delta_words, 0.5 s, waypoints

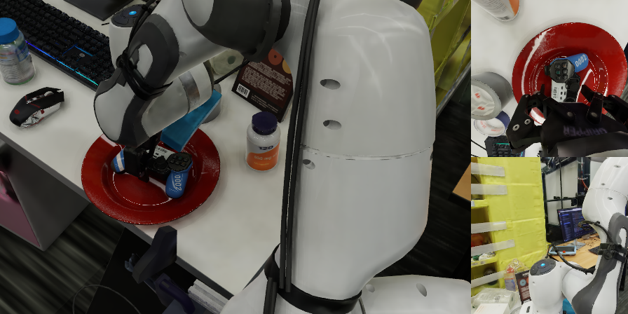R -138 854 684, 1 100 -1, -46 -1 -89, 88. Camera 875, 1 77 63, 100 -1 0

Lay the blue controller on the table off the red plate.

R left 4 away 1 tipaway 1 cw 1 tipleft 1
